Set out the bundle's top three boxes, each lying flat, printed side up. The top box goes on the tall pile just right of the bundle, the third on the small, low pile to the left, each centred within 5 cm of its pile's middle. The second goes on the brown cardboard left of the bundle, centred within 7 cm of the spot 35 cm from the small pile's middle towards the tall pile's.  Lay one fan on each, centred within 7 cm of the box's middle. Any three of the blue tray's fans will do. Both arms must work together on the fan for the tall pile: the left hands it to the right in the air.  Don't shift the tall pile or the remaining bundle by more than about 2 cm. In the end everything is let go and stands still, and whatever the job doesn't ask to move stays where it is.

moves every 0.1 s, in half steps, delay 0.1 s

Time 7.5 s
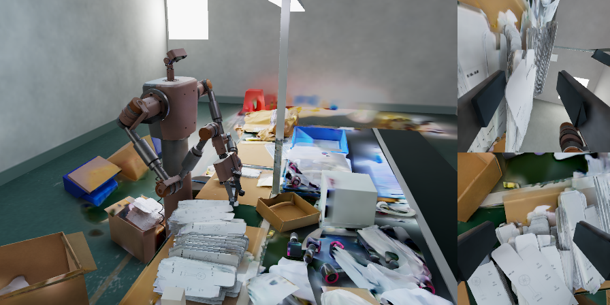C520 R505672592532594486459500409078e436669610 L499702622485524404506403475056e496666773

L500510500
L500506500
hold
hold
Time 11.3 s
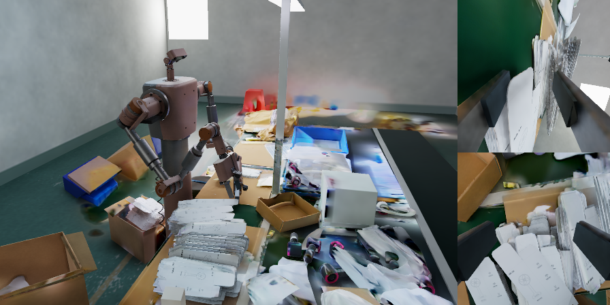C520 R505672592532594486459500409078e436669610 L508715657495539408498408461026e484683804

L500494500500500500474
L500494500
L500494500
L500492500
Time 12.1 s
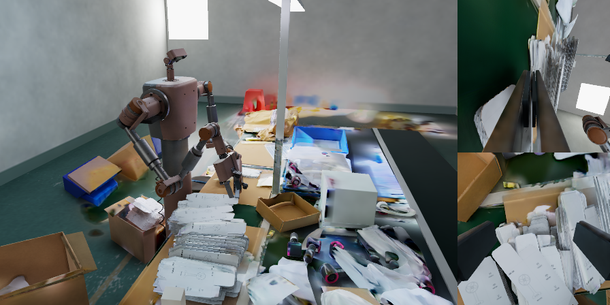C520 R505672592532594486459500409078e436669610 L508713657495539408497408461002e484683803

hold
hold
L505484513
L508470527
L531468561500506500500
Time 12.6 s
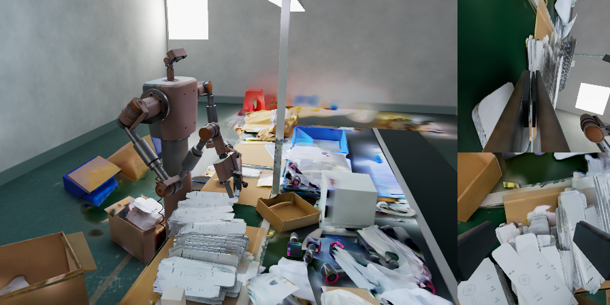C520 R505672592532594486459500409078e436669610 L508709659495539408498408461002e487682808

L554474589503510501500
L577494604506512498500
L583508608506514498500e576458583
L580516601504512500500e552464566
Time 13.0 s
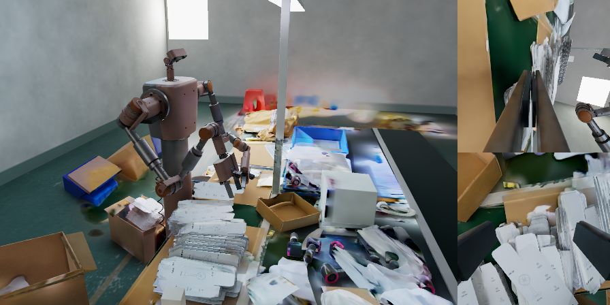C520 R505672592532594486459500409078e436669610 L521707680486542410492409459002e499676822

L571516589503508503500
L550522567503504503500
L534530545503502501500
L517532530
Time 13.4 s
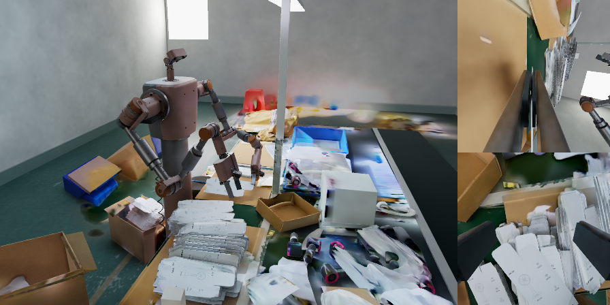C520 R505672592532594486459500409078e436669610 L532712694481543412490410458002e506672831

L509526518
L503520501503500501540
L498516488504500500540
L498512494506500498531
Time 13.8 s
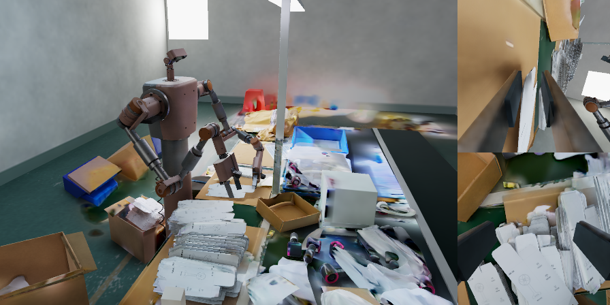C520 R505672592532594486459500409078e436669610 L533717695481545413492411456041e506671831

L500510504508502497510
L501508508518502496500
L503508508526500495500
L503506508530502489500e523486483
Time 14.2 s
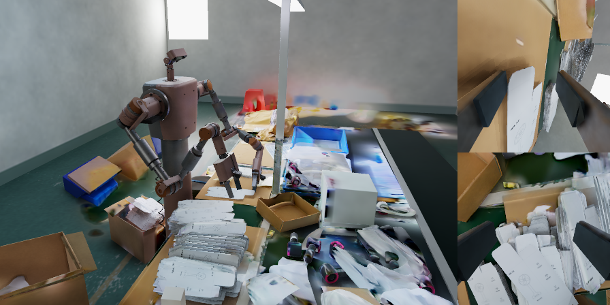C520 R505672592532594486459500409078e436669610 L533719697482556419491417445050e509670829

L503506508534502487500e519488472
L503502508526502490500
L501500508519504493500
L501500504509502497500
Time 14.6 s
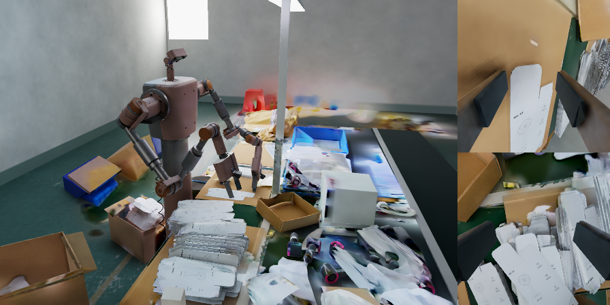C520 R505672592532594486459500409078e436669610 L533721699485572432486431429050e513667826

Le493506492
Le490508495
hold
hold
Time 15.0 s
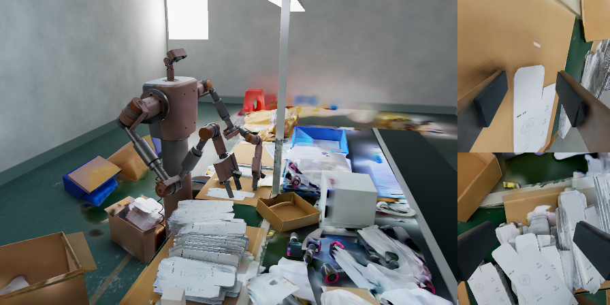C520 R505672592532594486459500409078e436669610 L534720699486573433485431429050e513667825

hold
L499482503500500500528
L500466504500500500528
L482450487494498500509
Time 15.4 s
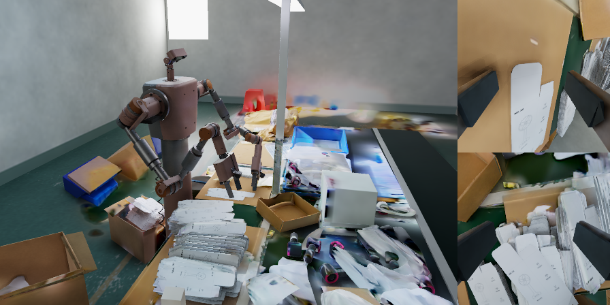C520 R505672592532594486459500409078e436669610 L533717699485573433485431429078e512668824

L467442474488496502500e472524493
L437458446480492503500e435550481
L418478424474488503500
L409488421472490504500
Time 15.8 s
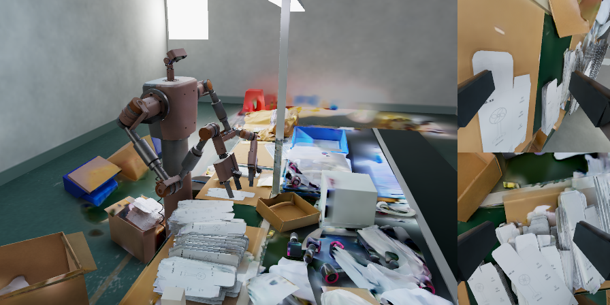C520 R505672592532594486459500409078e436669610 L523708689489563423491422438078e502674822

L409490423472490504500
L423492435478490504500e392548463
L436492447482492503500e404536465
L457494465486494503500
